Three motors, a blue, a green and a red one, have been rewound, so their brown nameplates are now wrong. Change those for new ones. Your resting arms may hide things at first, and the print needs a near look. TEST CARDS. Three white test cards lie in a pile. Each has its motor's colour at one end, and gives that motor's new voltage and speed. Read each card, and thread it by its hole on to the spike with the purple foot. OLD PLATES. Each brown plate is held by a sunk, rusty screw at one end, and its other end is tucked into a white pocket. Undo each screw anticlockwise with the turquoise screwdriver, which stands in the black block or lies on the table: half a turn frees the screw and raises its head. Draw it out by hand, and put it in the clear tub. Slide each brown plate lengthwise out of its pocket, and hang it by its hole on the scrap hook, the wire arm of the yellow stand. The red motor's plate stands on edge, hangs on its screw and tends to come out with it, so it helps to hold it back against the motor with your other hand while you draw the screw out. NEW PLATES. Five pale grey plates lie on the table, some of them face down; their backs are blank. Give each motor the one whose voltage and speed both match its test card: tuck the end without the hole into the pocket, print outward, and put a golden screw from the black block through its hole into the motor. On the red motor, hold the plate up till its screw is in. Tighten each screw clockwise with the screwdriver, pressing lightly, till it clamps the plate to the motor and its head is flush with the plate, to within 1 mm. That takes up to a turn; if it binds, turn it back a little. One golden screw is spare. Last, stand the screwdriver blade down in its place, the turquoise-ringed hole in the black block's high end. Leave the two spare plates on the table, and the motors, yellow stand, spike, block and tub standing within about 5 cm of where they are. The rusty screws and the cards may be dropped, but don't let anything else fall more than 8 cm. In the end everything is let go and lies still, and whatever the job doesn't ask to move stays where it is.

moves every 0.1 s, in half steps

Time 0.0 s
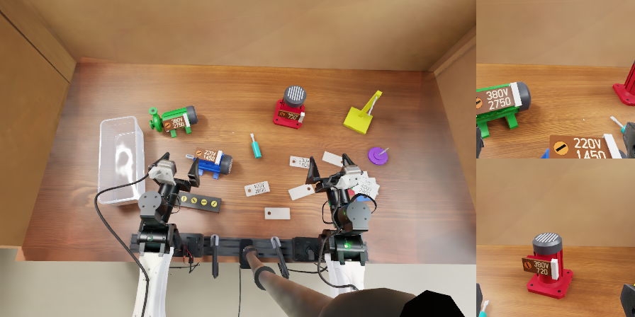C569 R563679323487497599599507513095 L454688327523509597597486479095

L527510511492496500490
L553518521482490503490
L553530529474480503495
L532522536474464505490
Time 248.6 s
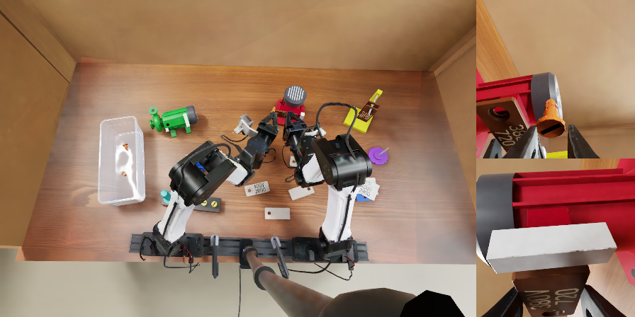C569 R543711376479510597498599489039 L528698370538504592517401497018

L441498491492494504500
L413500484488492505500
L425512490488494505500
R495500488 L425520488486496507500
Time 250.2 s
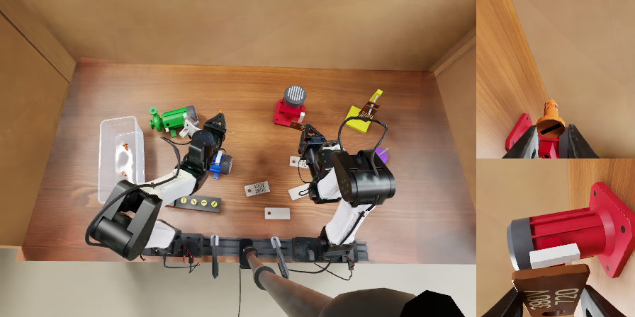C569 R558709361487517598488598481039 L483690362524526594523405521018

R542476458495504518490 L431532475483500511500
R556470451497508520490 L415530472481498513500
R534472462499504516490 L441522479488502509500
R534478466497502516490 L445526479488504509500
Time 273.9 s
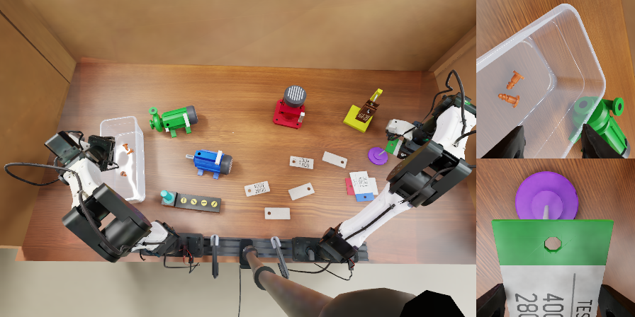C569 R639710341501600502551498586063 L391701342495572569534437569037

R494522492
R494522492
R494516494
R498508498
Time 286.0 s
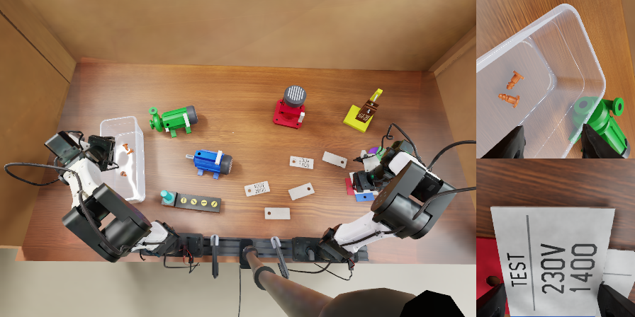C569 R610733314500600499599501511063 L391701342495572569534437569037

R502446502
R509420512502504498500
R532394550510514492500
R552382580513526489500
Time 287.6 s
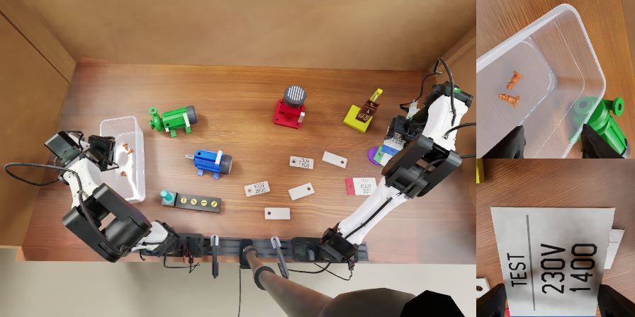C569 R634710348499600498590500457063 L391701342495572569534437569037

R512496537504518498500
R507494528504512498500
R503496520504508498500
R499500516504506498500
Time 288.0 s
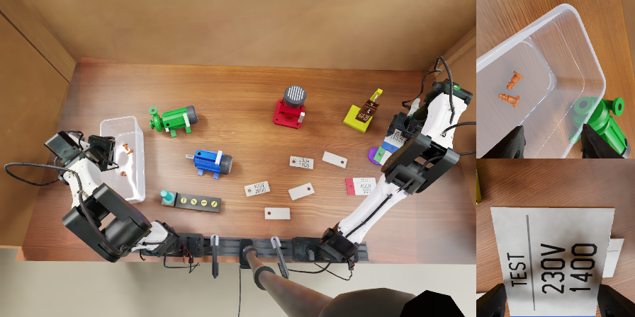C569 R635711351499600499587500451063 L391701342495572569534437569037

R499502514
R499508514
R497514514
R494514510
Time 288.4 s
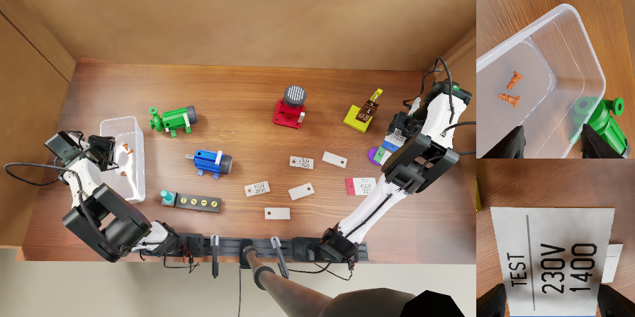C569 R636712352500600500587500450063 L390701342495572569534437569037

R492512506
R490506504
R490506504
R490506504
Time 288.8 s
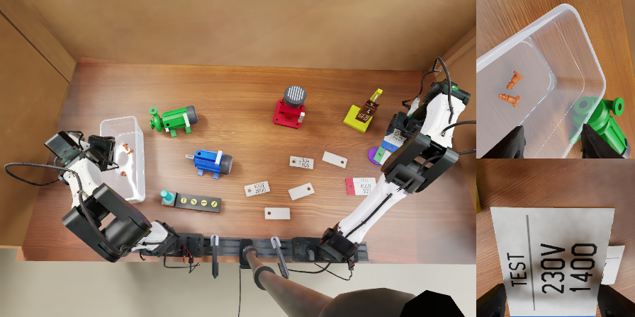C569 R636712353500600500587500450063 L390701342495572569534437569037

R492504504
R496502502
hold
hold
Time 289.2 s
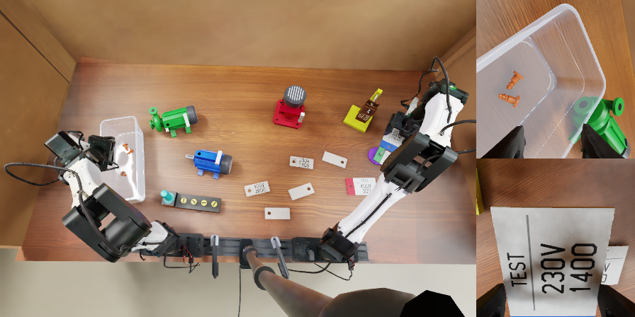C569 R635713353500600500587500450063 L390701342495572569534437569037

hold
R500502500
R500504498
R500506498
R500506498
hold
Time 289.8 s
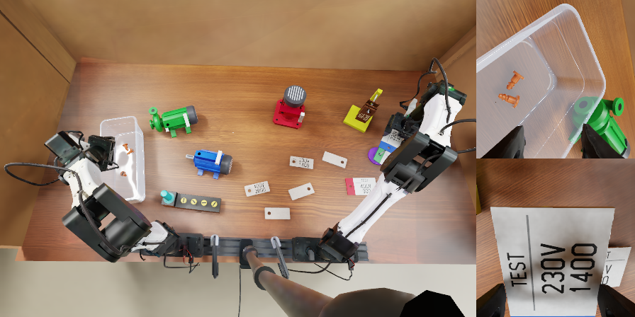C569 R635714353500600500587500450063 L390701342495572569534437569037

hold
R502500500
R502504500
R502506498
R500508498
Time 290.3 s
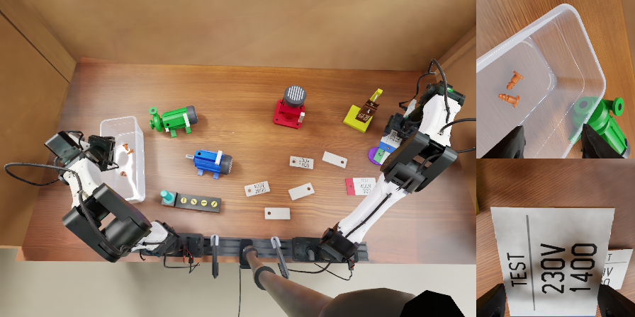C569 R635716353500600500587500450063 L390701342495572569534437569037

R502506498
R502506500
hold
hold
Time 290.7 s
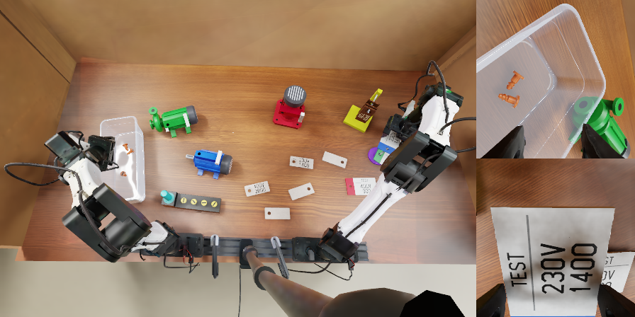C569 R635717353500600500587500450063 L390701342495572569534437569037

hold
hold
R500512498
R500526500
R500520496
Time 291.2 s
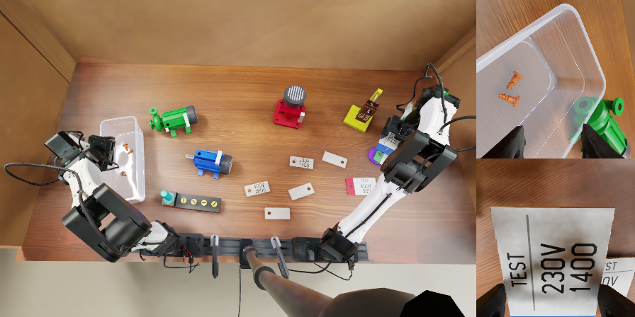C569 R635720353500600500587500450063 L390701342495572569534437569037

R500518498
R500520500
R500522498
R500516498
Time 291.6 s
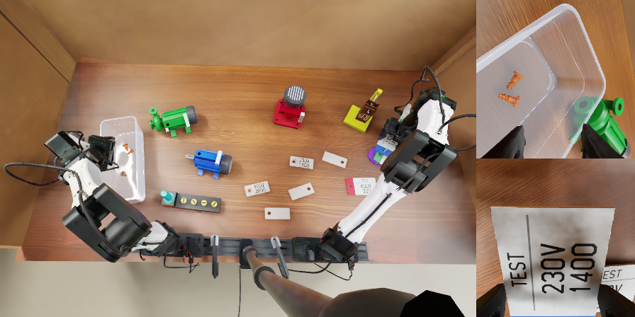C569 R635723353500600500587500450063 L390701342495572569534437569037

R498516498498500504500
R500516498
R500520500
R502518500
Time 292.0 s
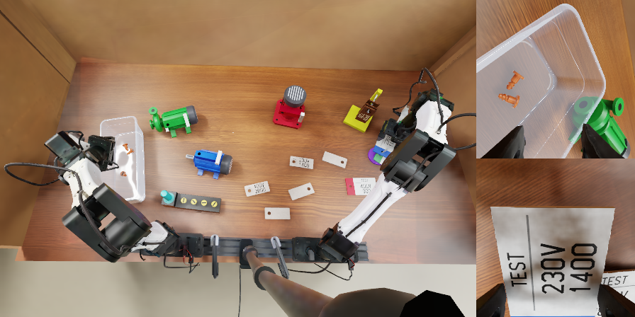C569 R635725353499600500587501450063 L390701342495572569534437569037

R500518498
R500512496
R500508496
R502504498
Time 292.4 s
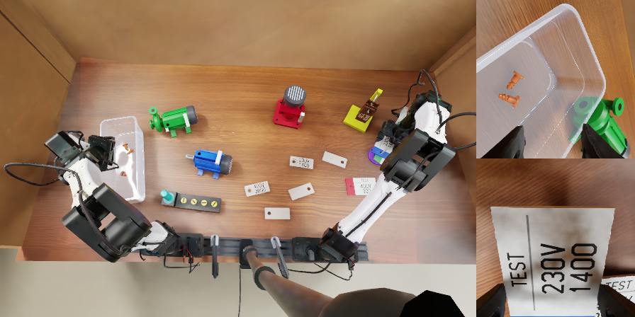C569 R635727353499600500587501450063 L390701342495572569534437569037

hold
hold
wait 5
R500500502500498500517
R500498502500498500517
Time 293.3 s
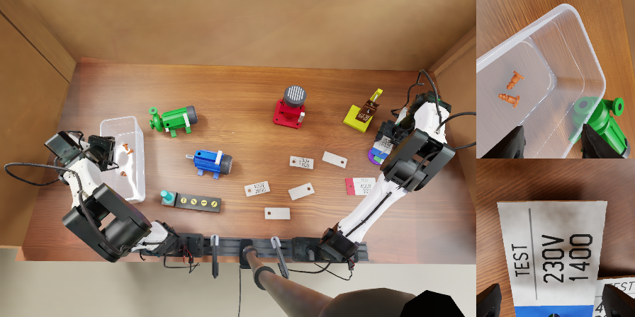C569 R634727353498600499587501450074 L390701342495572569534437569037

R500498502500498500510
R502494502
R504494502
R502494502
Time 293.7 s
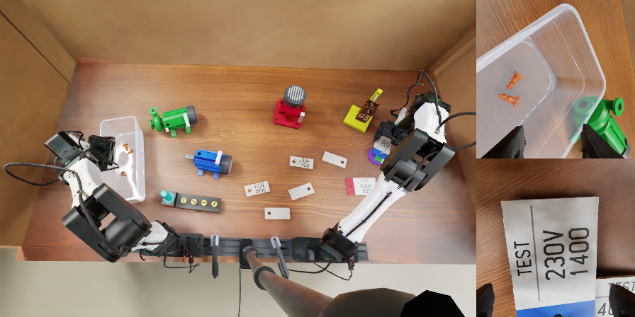C569 R634728353498600499587501450079 L390701342495572569534437569037

R502466502
R500438500
R496430492502510496500
R491432482504520496500
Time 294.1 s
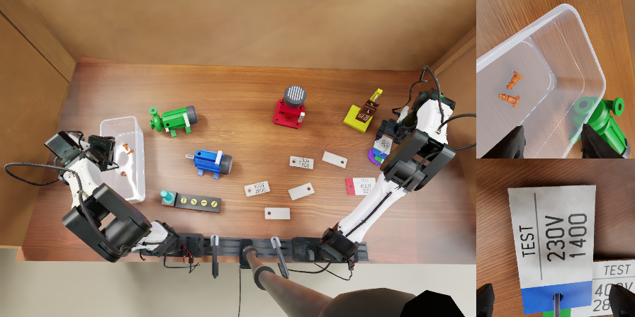C569 R633723352496600497586502450079 L390701342495572569534437569037

R482444467506534494500
R472454451506544494500
R465470444506552494500
R465482440504556496500
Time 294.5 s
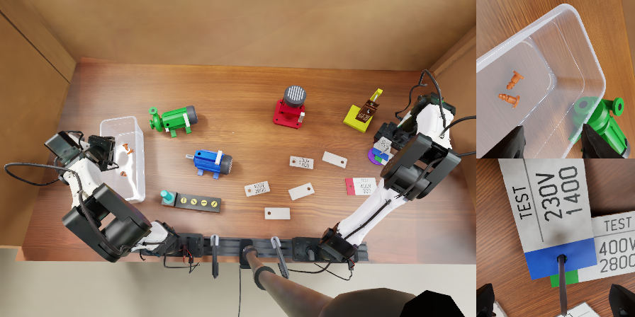C569 R629719346497600498578501438079 L390701342495572569534437569037

R463486438502558496500
R465486440502558496500
R467486440502560496500
R469486437504560496500
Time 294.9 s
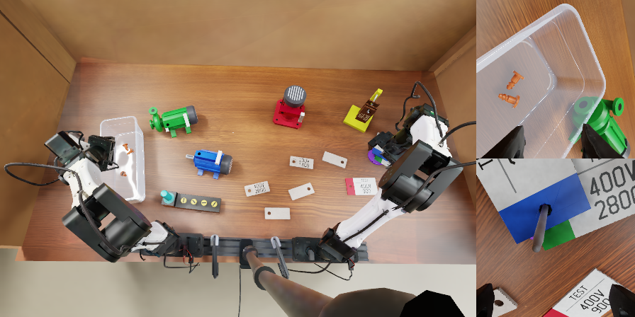C569 R621720335497600498558500418079 L390701342495572569534437569037

R469488437504560496500
R469490435502560496500
R467492438502560496500
R467494438502560496500
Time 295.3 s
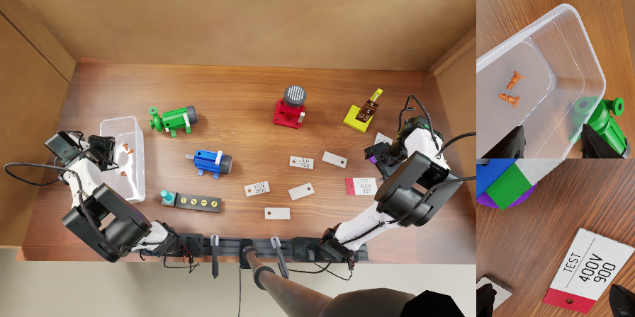C569 R615721325497600498535499406079 L390701342495572569534437569037

R469496439502558496500
R473496445502554496500
R480496455502546496500
R488506469504534496500
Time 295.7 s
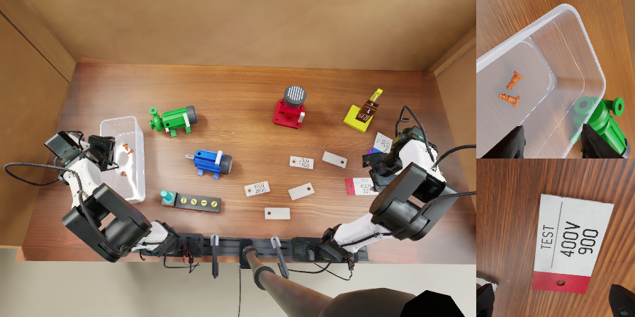C569 R611721318497600498513499401079 L390701342495572569534437569037

R495514480504524494500
R495516482502518496500
R495514482500514496500
R497512484502512496500
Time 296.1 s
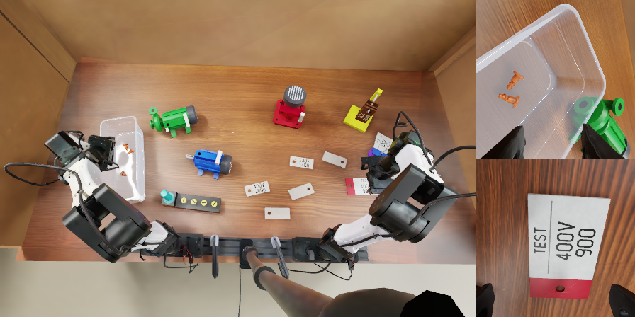C569 R610724317498600500507500400079 L390701342495572569534437569037

R497514484502510496500
R497514484500510498500
R497512484500510498500
R499508486500510498500
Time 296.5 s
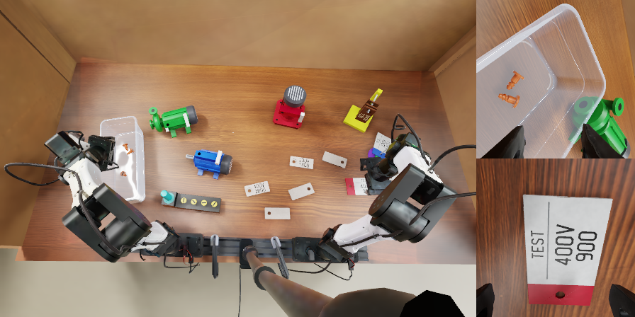C569 R610726316498600500505500400079 L390701342495572569534437569037

R497506486500508498500
R499502486500508498500
R499502486498508498500
R499502488500506498500
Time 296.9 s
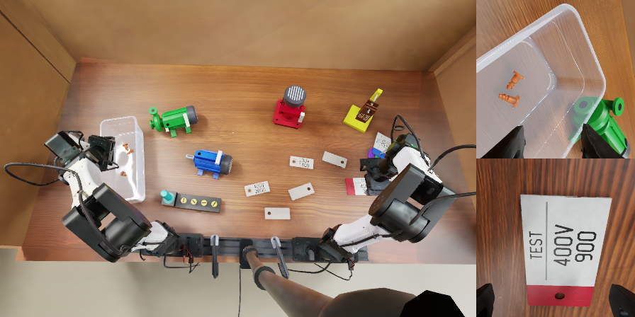C569 R609727316498600500504500400079 L390701342495572569534437569037

R499502488500506498500
R500500490
R502494496
R504494500
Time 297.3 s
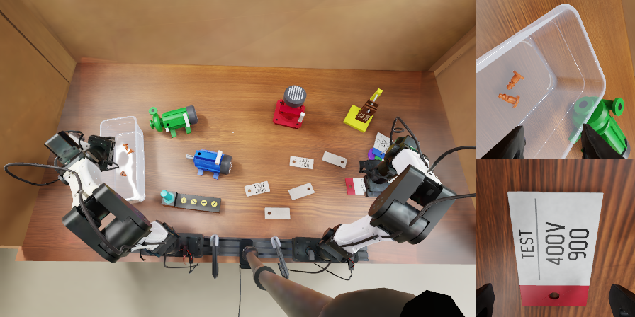C569 R609727315498600500502500400079 L390701342495572569534437569037

R504496500
hold
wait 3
R502512498
R504522498
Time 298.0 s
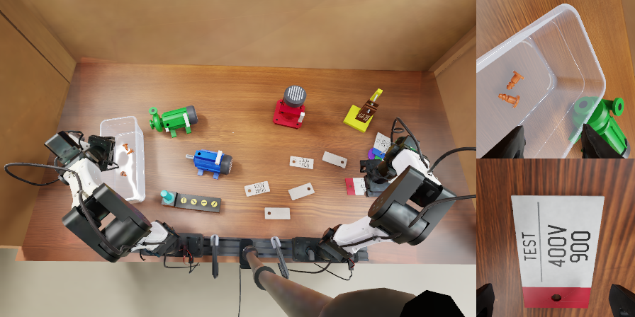C569 R610728315500600502502502400079 L390701342495572569534437569037

R502522496
R500524492494500500500
R498528492494500502500
R496532492492500502500
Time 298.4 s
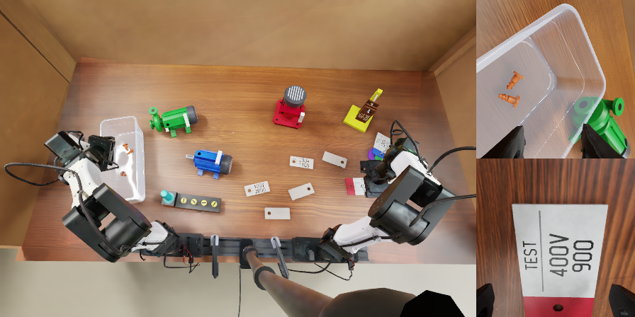C569 R610729315501600503501503400079 L390701342495572569534437569037

R494528492492500504500
R494526492492500504500
R494524494494498504500
R494526494494498504500
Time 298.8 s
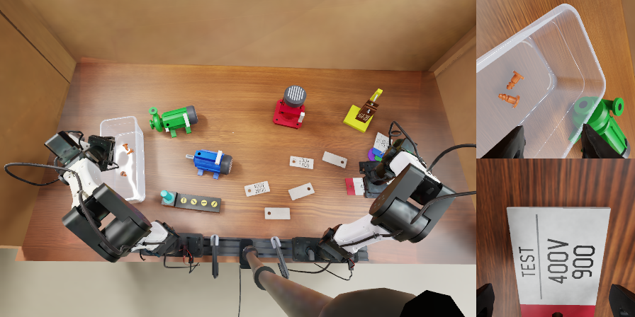C569 R610731315501600502501502400079 L390701342495572569534437569037

R494528492494498504500
R494524492494498504500
R494520492494498504500
R494516494494498504500
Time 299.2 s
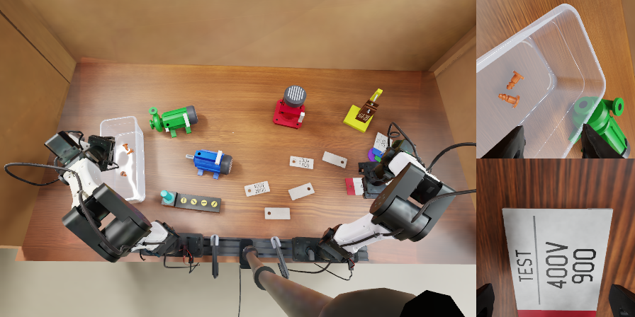C569 R610732315501600502501502400079 L390701342495572569534437569037

R494516494494498504500
R494516494494498504500
R494516494494498504500
R496512496496498502495
R498506498498498500495
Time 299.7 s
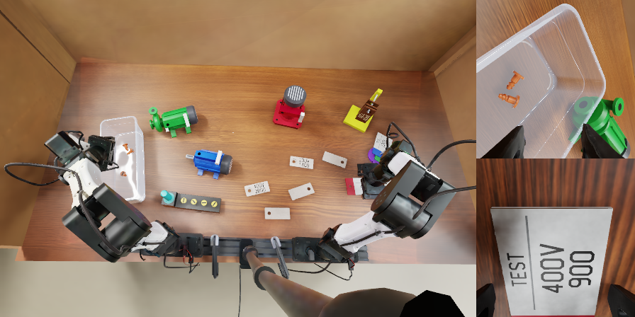C569 R610734314500600500501500400076 L390701342495572569534437569037

R498502500498498500492
R498502500498500500492
R498502500498500500492
R500500500500500500492
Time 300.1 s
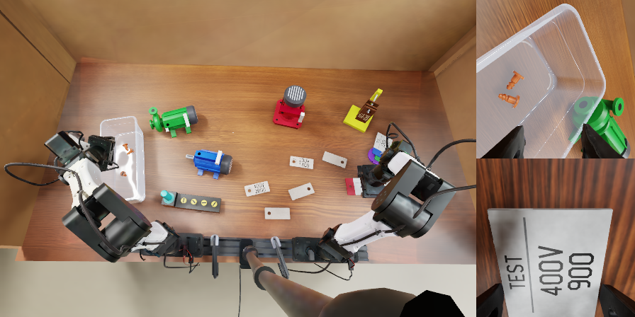C569 R610735314500600499501499400065 L390701342495572569534437569037

R500498500500500500492
R500498500500500500492
R500498502500500500493
R500498500500500500495
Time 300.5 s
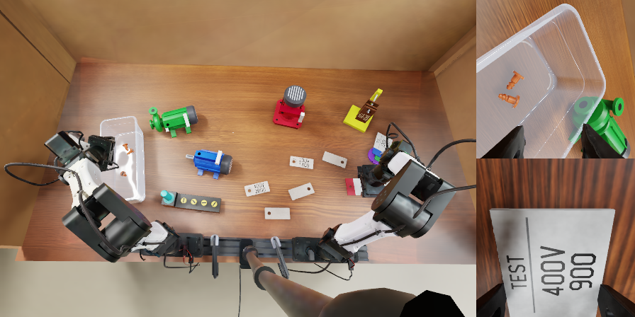C569 R610735314500600499501499400063 L390701342495572569534437569037

R500498502500500500506
hold
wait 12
R500488500
R498478498
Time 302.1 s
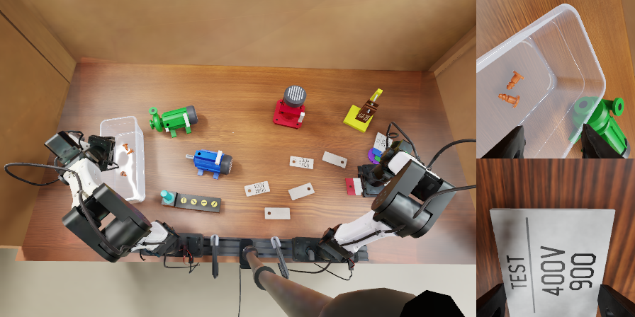C569 R610734314499600498501498400063 L390701342495572569534437569037

R500452500
R506426508504498498500
R528404535508490496500
R547400556510482494500
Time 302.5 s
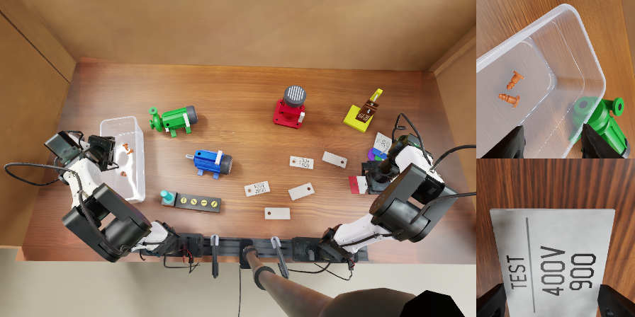C569 R611723315497600496502496400063 L390701342495572569534437569037

R562410573510470494500
R568428577506464498500
R564456571502462500500
R559470565502462500500
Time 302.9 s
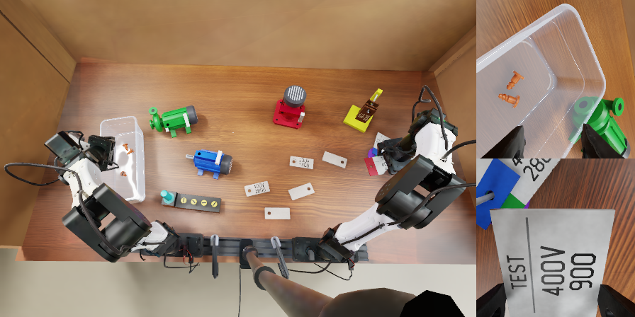C569 R621711329500600499518499402063 L390701342495572569534437569037

R553474556502464500500
R555480557500464500500
R557484559500464500500
R557490557502466500500
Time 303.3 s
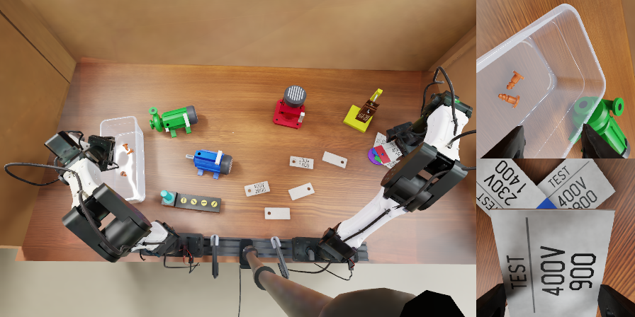C569 R630707340500600499534499406063 L390701342495572569534437569037

R538496532502476500500
R533506526502478500500
R531510523500482502500
R533516526500482502500
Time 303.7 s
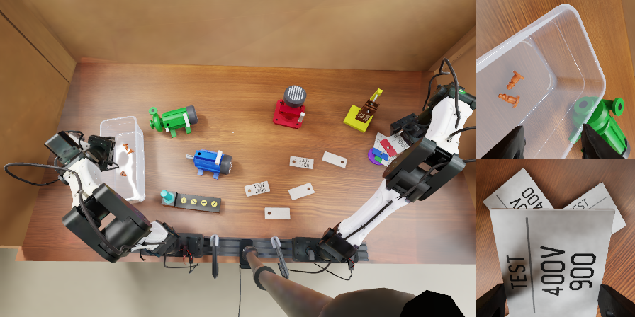C569 R635707346500600500544500410063 L390701342495572569534437569037

R529518521498484502500
R525514515500486502500
R520510509500490502500
R514512501500494502500
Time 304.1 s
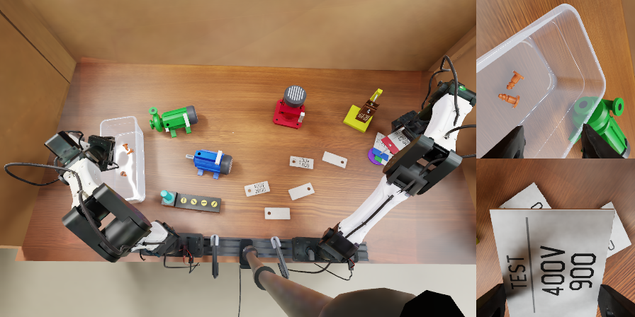C569 R637709349500600499549499413063 L390701342495572569534437569037

R512516497
R512520495500498500500
R510526496
R510530494
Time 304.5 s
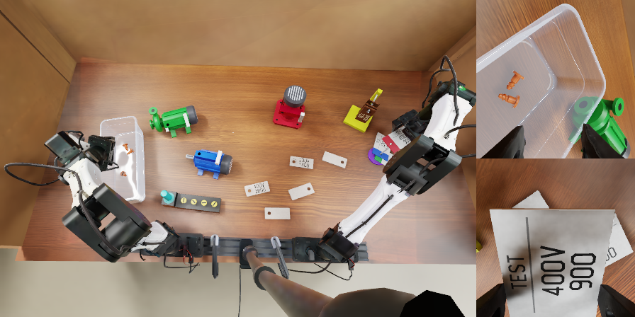C569 R638710351501600501549500413063 L390701342495572569534437569037

R503530488496498504500
R503526488496498504500
R501524486496498504500
R501524486496498504500
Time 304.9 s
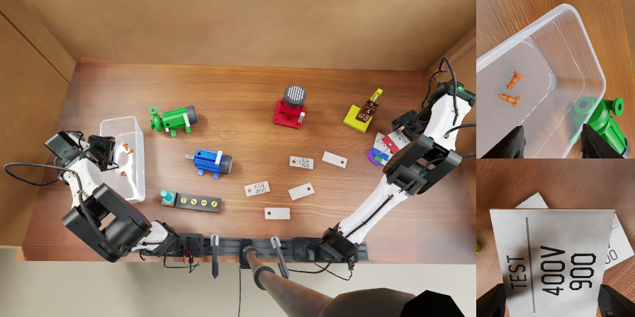C569 R639710351501600501550500413063 L390701342495572569534437569037

R501522486496498504500
R503520486
R503514488
R504510492
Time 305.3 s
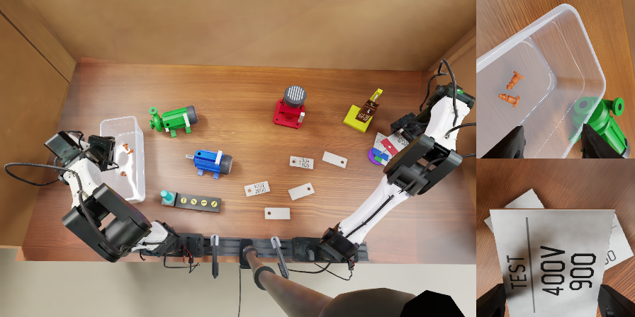C569 R639713349500600499550499414063 L390701342495572569534437569037

R502504498
hold
hold
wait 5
R498504502
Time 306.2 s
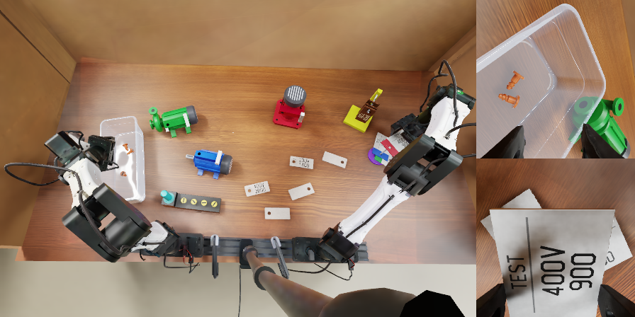C569 R639713349500600499551499414063 L390701342495572569534437569037

R496508502502500504500
R496508502
R496506500
R496506500
